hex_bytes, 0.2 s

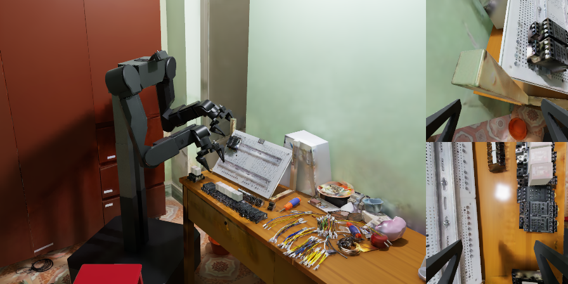R 12 764 1780, 44 88 -21, -80 27 -54, 88. L 86 669 2044, 73 62 -29, -61 39 -69, 99. Camera 874, 0 34 94, 100 0 0

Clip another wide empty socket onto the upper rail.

86891786D6DA89A72E1F8800800800800800800036
